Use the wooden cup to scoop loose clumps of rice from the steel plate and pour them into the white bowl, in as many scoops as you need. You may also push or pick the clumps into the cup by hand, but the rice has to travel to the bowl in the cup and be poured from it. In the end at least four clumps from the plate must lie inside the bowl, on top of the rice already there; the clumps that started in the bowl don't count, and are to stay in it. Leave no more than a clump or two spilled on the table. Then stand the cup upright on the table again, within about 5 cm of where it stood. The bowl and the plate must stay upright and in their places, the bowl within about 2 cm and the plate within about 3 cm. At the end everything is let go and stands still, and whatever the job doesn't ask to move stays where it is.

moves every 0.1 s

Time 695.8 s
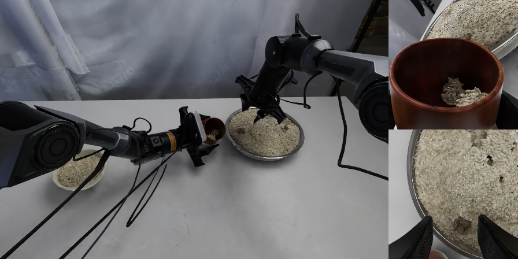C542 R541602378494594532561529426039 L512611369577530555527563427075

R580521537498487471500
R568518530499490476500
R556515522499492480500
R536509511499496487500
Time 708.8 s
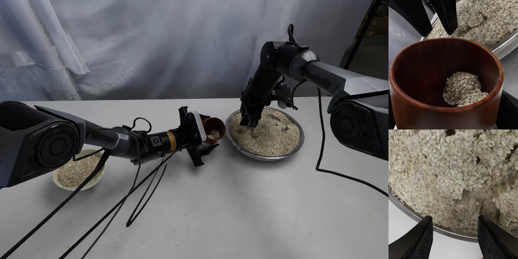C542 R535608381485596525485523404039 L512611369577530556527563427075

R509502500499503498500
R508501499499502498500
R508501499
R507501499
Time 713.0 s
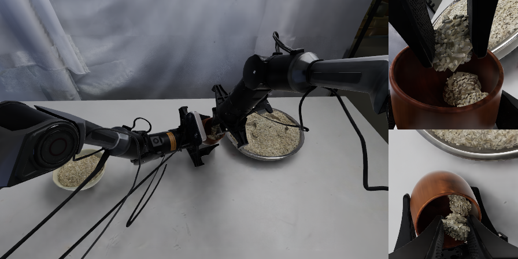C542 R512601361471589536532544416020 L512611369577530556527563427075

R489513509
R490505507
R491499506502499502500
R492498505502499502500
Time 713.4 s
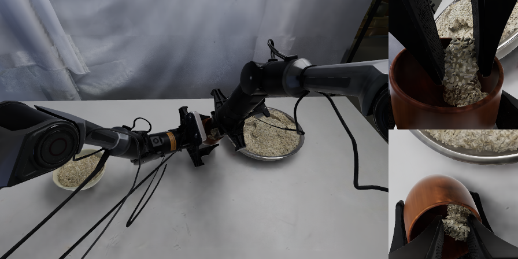C542 R512604362471589535532544416020 L512611369577530556527563427075

R492498505
R493500504
R494500503
R495499502
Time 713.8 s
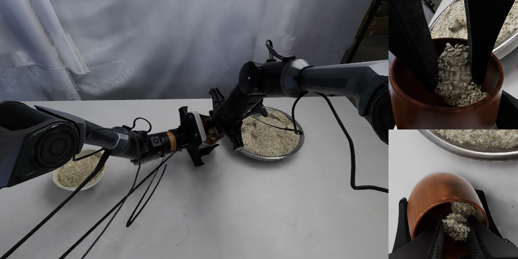C542 R510604362470588536532545417020 L512611369577530556527563427075

R497499502
hold
hold
hold
hold
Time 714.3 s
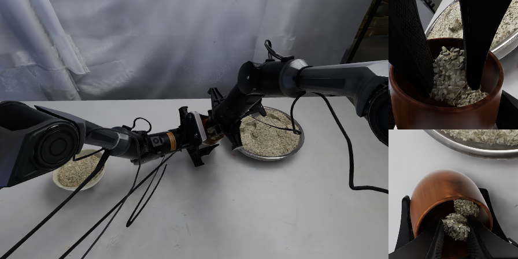C542 R510604363469588537532546417020 L512611369577530556527563427075

R505488494500500500514
R510476489500500500512
R521466482500502499507
R530461476500503498500
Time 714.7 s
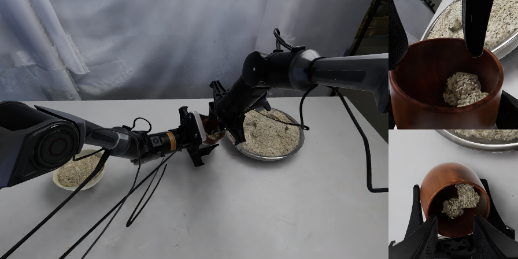C542 R511596360468587538531548418031 L512611369577530556527563427075

R547469474499508497500 L497485500500501501490
R560479474499511495500 L493469499
R568486474499513494500 L484450497501500502490
R570489475500514493500 L476438498502500502490
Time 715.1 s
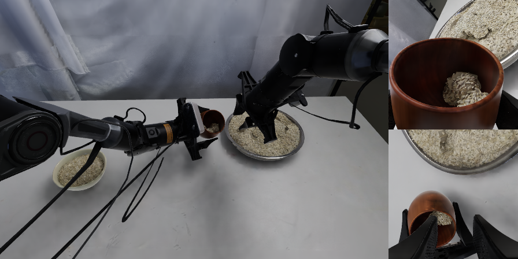C542 R525588353474587541525547415031 L511604368578531554525564427075

R570488476501514494500 L458450495503500504490
R569487476501515494500 L443468492504500505490
R568486477502515494500 L431491488505500507490
R568486476502515494500 L428502486506501508490
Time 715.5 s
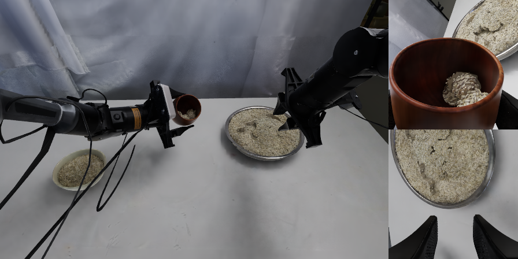C542 R549582345487587547512548413031 L492590366576532556522569431075

R568487475501514494500 L430505485509503510490
R568488474500514494500 L431505485511504512490
R567489473499514494500 L432504484512505513490
R567490472499513493500 L431504484512505513490
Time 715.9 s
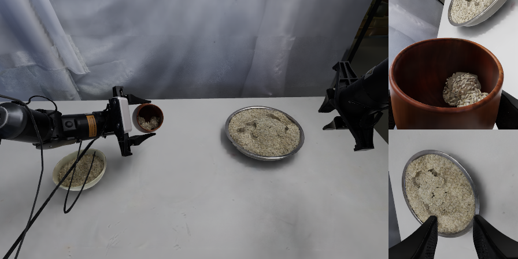C542 R567576340497586551502551414031 L471592362574536557512577437075

R557492474499511494500 L431505484513505515490
R548494477499509495500 L431506484515505516490
R529499484498505496500 L432506483516506518490
R516502488497502497500 L432506483517506519490
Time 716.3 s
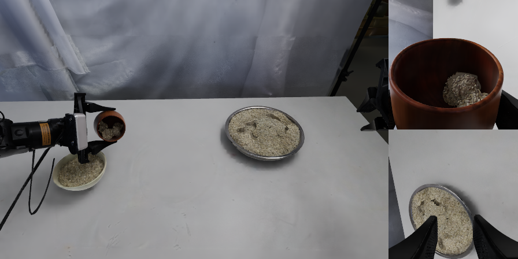C542 R583573335507585552495552415031 L445594357570540560492587451075

R507504491497501498500 L435507484518508522490
R505504492497501499500 L439508484520509525490
R505504493 L459507488520512527490
R505504493 L477505492520513528490
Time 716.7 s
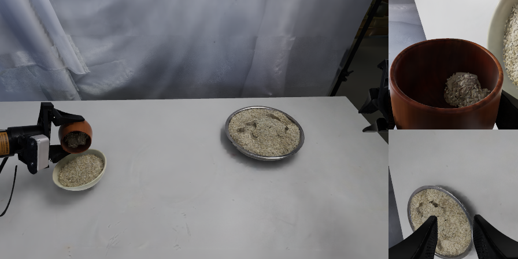C542 R584573334507586551494551414031 L427597353565545562464589473075

R504503494 L494503497519513527490
R502502496 L500503500518512526490
R501501498 L503505499516511523490
L506505498515511521490
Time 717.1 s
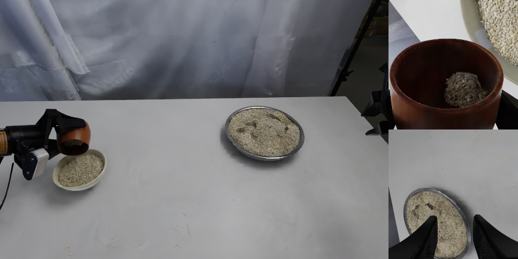C542 R584574333508586550495550414031 L426597352562549562439579498075

L507503497515511517490
L507501497515511515490
L507500496515512513490
L509498495516513512490
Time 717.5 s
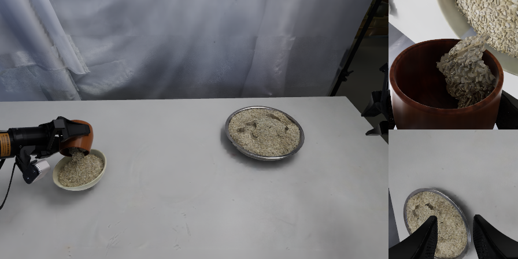C542 R584574332508586550494550414031 L428598351562549562428567519075

L510495494517513509490
L510493493517513507490
L509490493518513505490
L506489493519512503490
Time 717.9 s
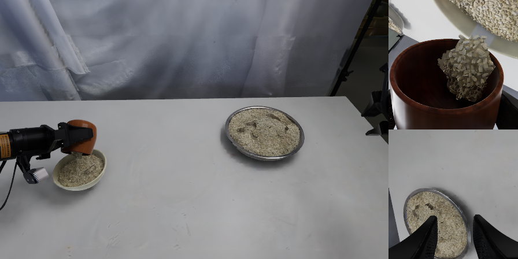C542 R584574332508586550494550414031 L431595349568542560428554543075

L505489493518511501490
L504490493517509500490
L502495495510506499490
L501500497505503499490
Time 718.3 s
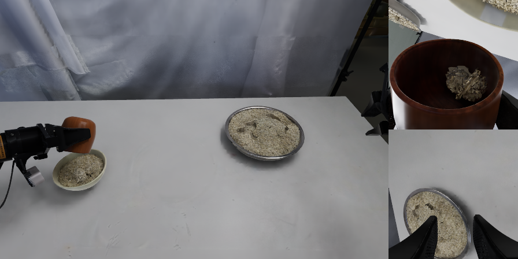C542 R584574332508586550494550414031 L433591347573533559432544559075

L500503499
L499504499
L499504500
L499504500
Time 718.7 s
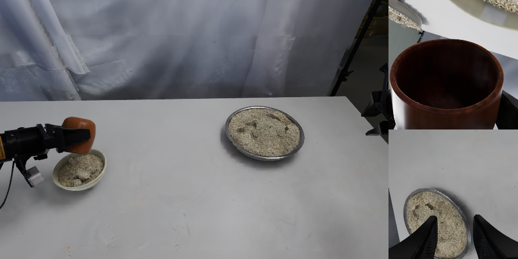C542 R584574332508586550494550414031 L433591347574532559433543560075

L499503500
L499502500
hold
hold
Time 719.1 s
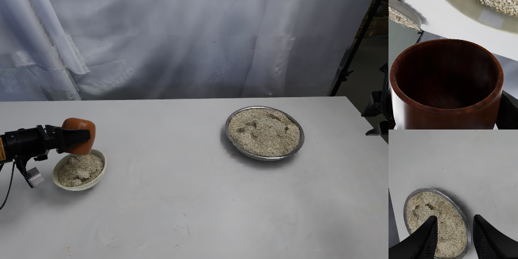C542 R584574332508586550494550414031 L433592347574532559433544560075

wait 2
L502498501494493494490
L503495503488487488490
L504492505481479480490
L506488508477474475490
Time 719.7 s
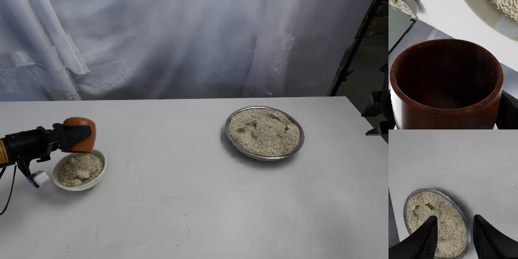C542 R584574332508586550494550414031 L433591347570530564433558547075

L509488509476471471490
L509488510476469468490
L510490509477469466490
L511490509478468465490
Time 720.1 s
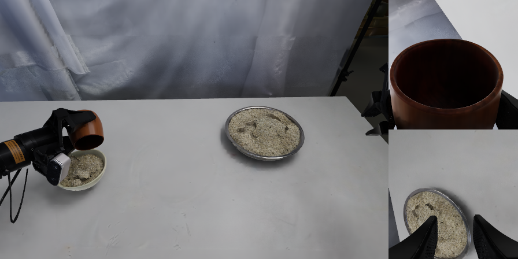C542 R584574332508586550494550414031 L437588350554528579453588502075

L512491509480469463490
L513492508482469462490
L514494508484469461490
L515495507486469461490
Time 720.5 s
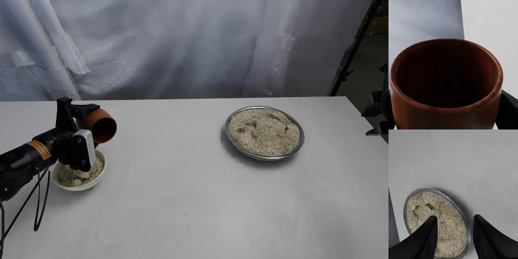C542 R584574332508586550494550414031 L442587352538527589489596476075

L515497506488468460490
L515498505490468459490
L516501505492468458490
L517503506494468458490
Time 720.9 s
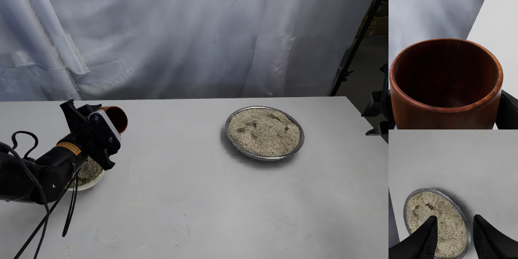C542 R584574332508586550494550414031 L447587354513527596545584471075

L519506507497468457490
L520508506499468457490
L520511505502467458490
L519514505504467458490
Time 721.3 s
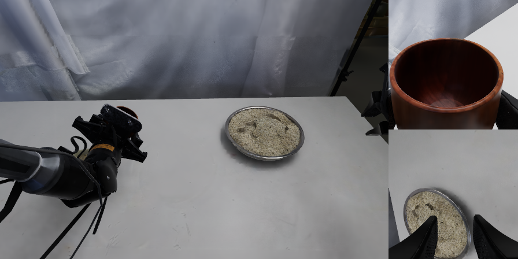C542 R584574332508586550494550414031 L452592356488529595584554494075

L517521503507466460490
L515527502509466460490
L510538500511467465490
L506546498511468468490
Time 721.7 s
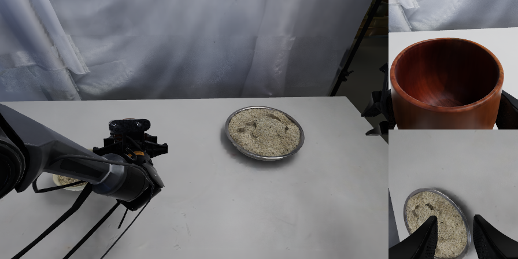C542 R584574332508586550494550414031 L455604356464532588593517532075

L503539498509478479490
L502529499506488487490
L503518501504496494490
L506512503504500496490
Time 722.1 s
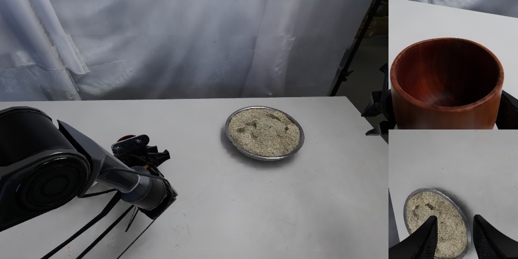C542 R584574332508586550494550414031 L453616354453533582587504548075

L508505504503501497490
L509500504503502498490
L509501504501503498490
L509501503501503498490
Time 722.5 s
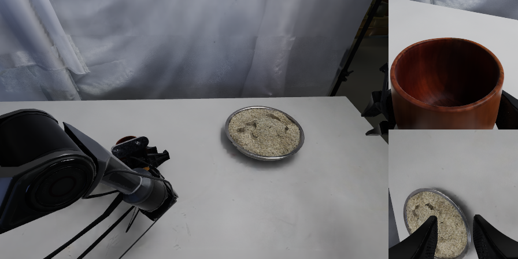C542 R584574332508586550494550414031 L452616354452532582587503549075

L509501503501503498490
L509501503501503499490
L509501503
L507501502
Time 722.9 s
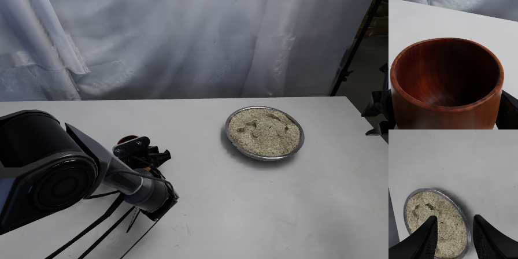C542 R584574332508586550494550414031 L453616355454531583588502548075

L505501501
L503501500
hold
hold
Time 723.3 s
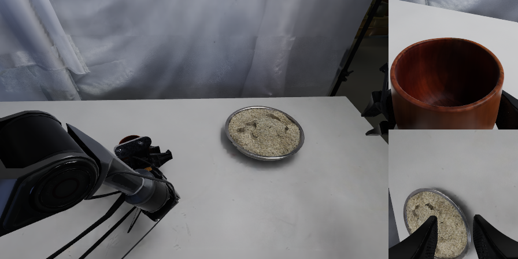C542 R584574332508586550494550414031 L454616355455531583588502547075

hold
hold
L500500500499500499516
L500501500499500499516
L500500500500500500512
